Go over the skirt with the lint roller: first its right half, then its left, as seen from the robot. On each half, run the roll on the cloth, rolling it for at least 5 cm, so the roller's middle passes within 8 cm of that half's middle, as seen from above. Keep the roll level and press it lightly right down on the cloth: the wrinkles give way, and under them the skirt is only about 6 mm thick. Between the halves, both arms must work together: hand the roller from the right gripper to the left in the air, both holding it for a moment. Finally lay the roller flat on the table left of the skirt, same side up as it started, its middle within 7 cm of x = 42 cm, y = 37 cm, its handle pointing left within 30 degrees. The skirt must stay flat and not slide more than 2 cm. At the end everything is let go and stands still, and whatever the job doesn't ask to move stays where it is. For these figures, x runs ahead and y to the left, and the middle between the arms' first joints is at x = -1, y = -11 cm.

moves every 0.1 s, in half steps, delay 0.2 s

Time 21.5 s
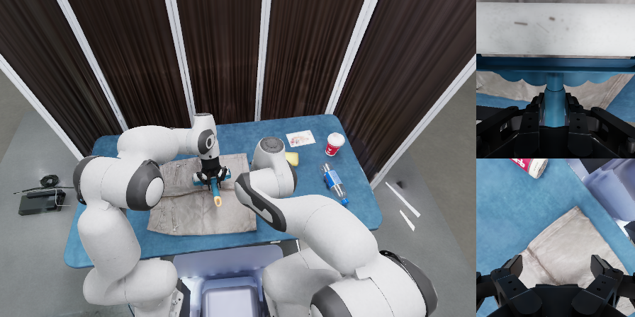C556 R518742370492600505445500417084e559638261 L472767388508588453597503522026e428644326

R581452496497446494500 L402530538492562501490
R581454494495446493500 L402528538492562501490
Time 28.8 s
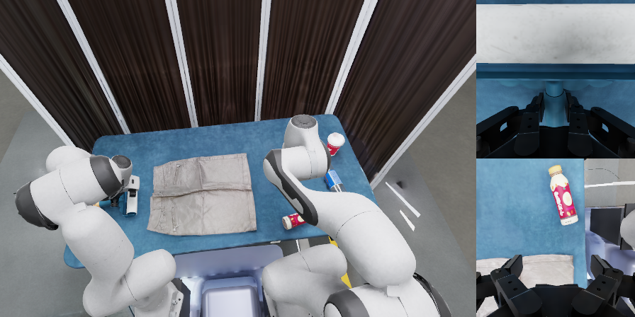C556 R544727370500600496505496400084e565641257 L355792383459591494517501401026e401645322

hold
hold
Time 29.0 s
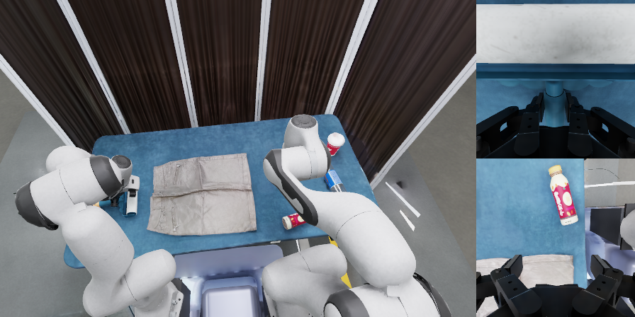C556 R544727370500600496505496400084e565641257 L355792383459591494517501401026e401645322

L500496498500498500540
L502496498500498500540
L502482498500498500540
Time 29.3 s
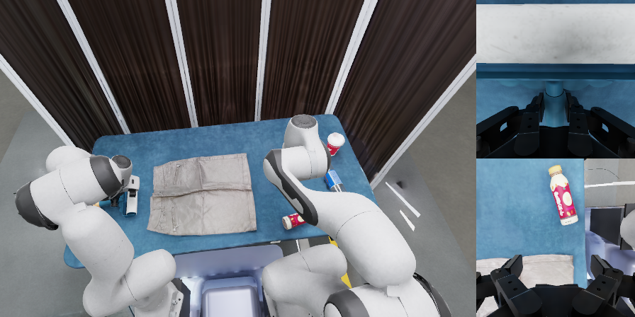C556 R544727370500600496505496400084e565641257 L355792383459591494517501401026e401645322

L504468499500498500540
L508434499500498500540
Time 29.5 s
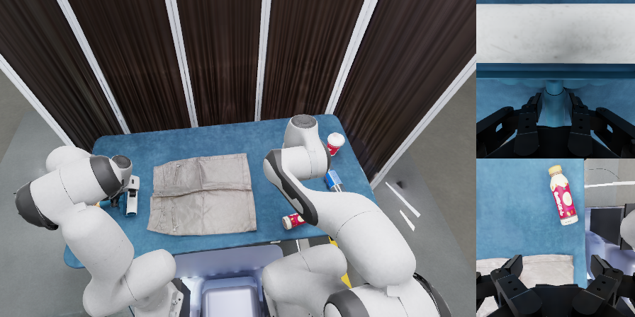C556 R544727370500600496505496400084e565641257 L355792383459591494517501401040e401645322

L512404498500498500528
L517372492500498502517
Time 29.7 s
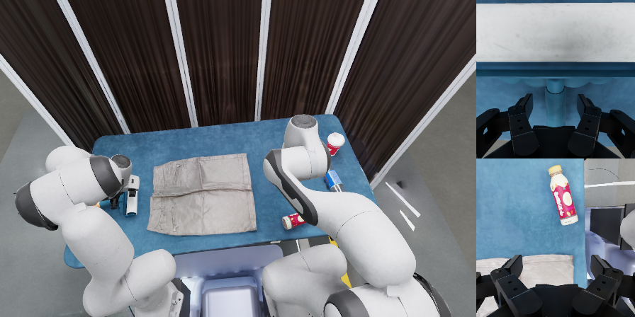C556 R544727370500600496505496400084e565641257 L354791384459591494516501401062e402644321

L524354485500498502506
L529350479
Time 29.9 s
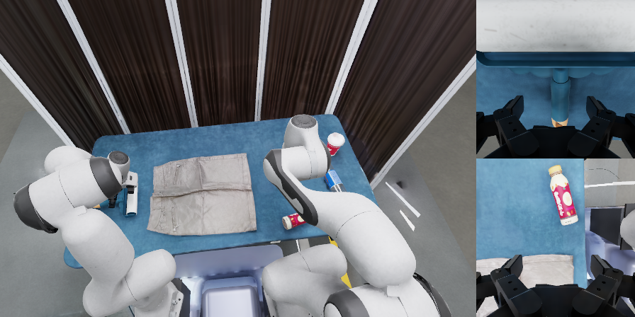C556 R544727370500600496505496400084e565641257 L354786385459591494516501401082e404642318

L531354476
L528400473
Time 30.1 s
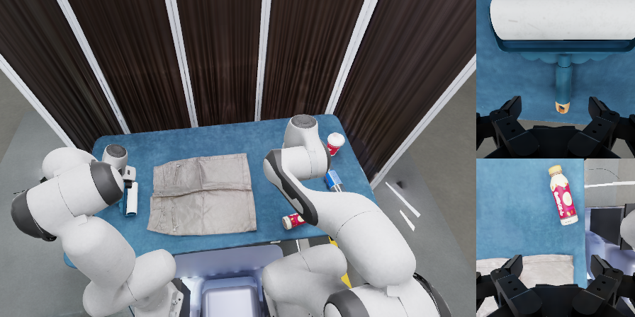C556 R544727370500600496505496400084e565641257 L354773386458591495516502401085e409637310

L526444473
L523482475
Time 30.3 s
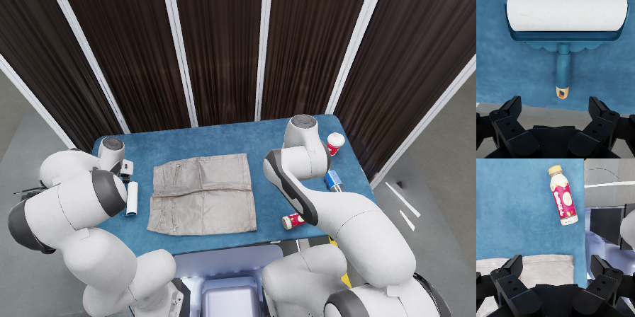C556 R544727370500600496505496400084e565641257 L355765386458591495516502401085e412635304

L521504478497496496500
L518508482497496496500
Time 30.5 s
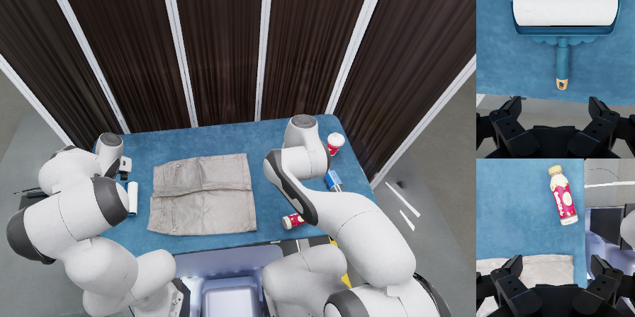C556 R544727370500600496505496400084e565641257 L355759385457590496516503401085e415634300

L518506486
L513502490
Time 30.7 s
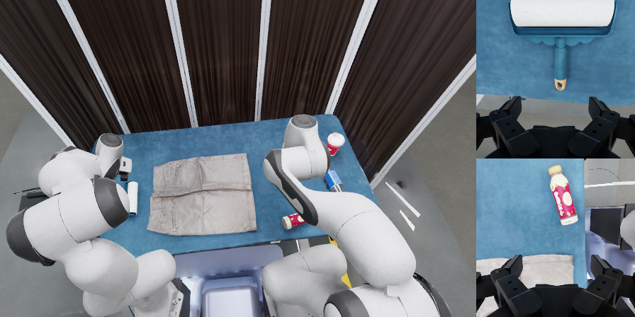C556 R544727370500600496505496400084e565641257 L356760385457590495516503401085e415633299

L509498493
L504496497
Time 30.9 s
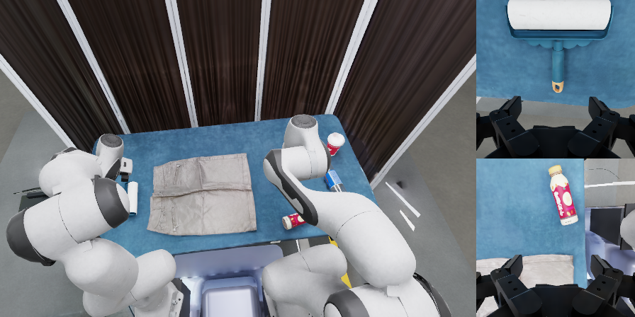C556 R544727370500600496505496400084e565641257 L357761384458591494517502402085e415633299

L500494498
L500494498
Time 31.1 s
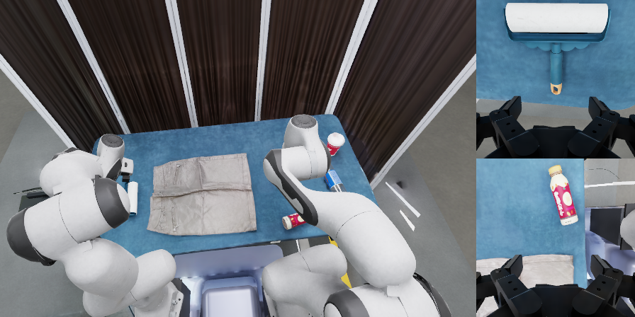C556 R544727370500600496505496400084e565641257 L358761384459591494518501402085e415633299

L500494498
L500496498
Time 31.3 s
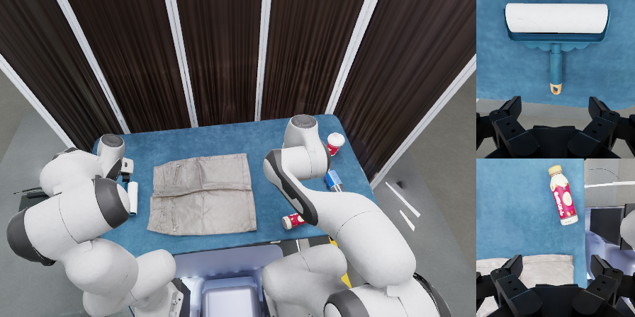C556 R544727370500600496505496400084e565641257 L358761383459591494518501402085e415633299

hold
hold
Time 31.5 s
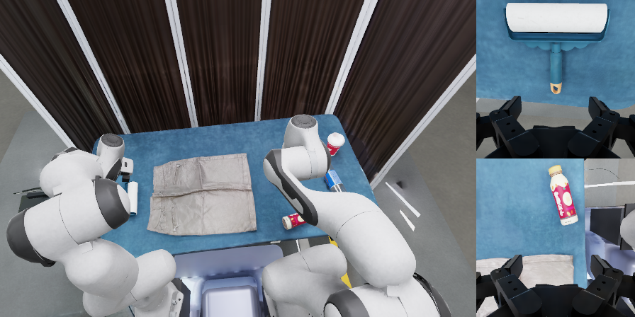C556 R544727370500600496505496400084e565641257 L358760383459591494518501402085e415633299

hold
hold
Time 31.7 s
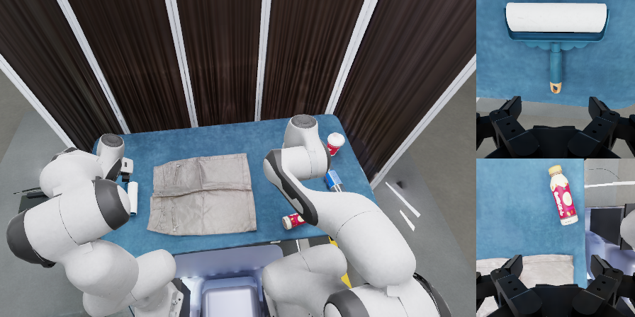C556 R544727370500600496505496400084e565641257 L358760383459591494518502402085e416633298

hold
hold
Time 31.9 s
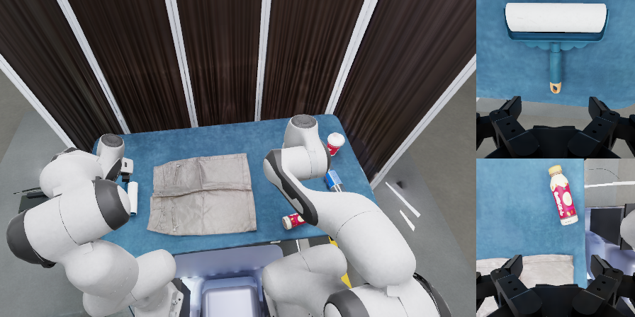C556 R544727370500600496505496400084e565641257 L358760383459591494518501402085e416633298

hold
hold
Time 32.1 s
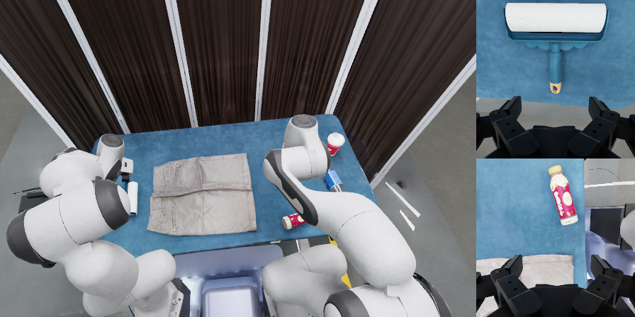C556 R544727370500600496505496400084e565641257 L358760383459591494518501402085e416633298

hold
hold
